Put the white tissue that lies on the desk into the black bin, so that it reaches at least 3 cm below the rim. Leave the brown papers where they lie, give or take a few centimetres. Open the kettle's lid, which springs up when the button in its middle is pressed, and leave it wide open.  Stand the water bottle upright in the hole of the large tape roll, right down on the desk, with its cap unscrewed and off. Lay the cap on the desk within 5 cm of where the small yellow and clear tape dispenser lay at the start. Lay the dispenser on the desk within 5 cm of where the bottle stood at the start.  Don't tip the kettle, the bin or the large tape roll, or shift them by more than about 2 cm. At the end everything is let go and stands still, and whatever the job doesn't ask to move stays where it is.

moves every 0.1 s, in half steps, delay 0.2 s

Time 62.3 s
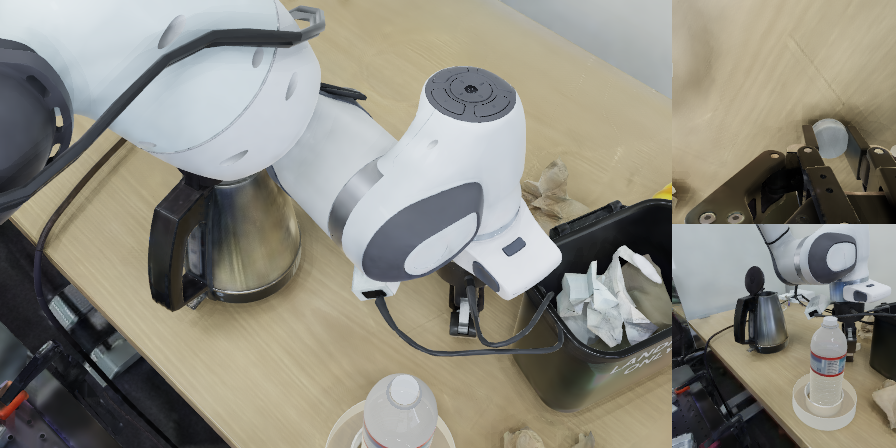C555 R536697356512599497517501599027e449559315

R494502497
R494502497
R494500497
hold
hold
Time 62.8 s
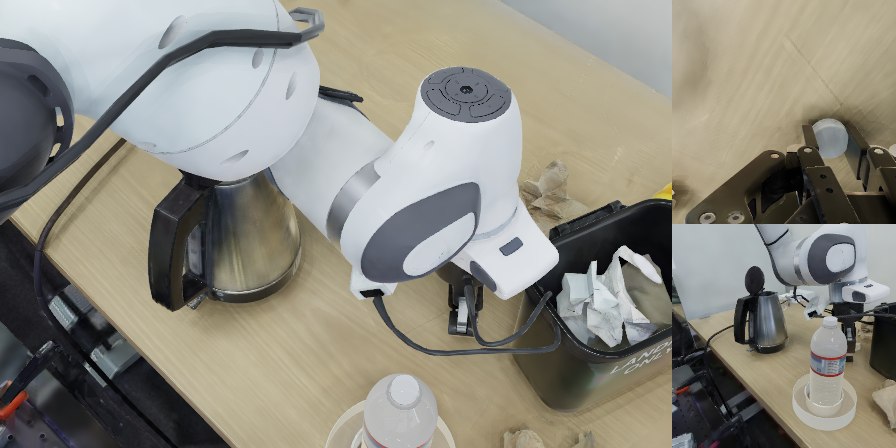C555 R536698356512599498518500598027e450559315

hold
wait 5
R500498500500500500523
R500498500500500500523
R500498500500500502523
R500500500500500502516
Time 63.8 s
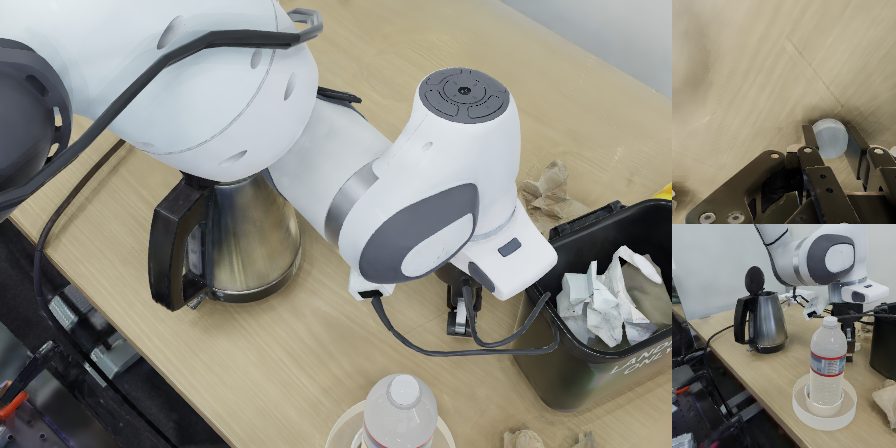C555 R536698356512599498518500598027e449559315

R498500500500500502507
hold
hold
hold
hold
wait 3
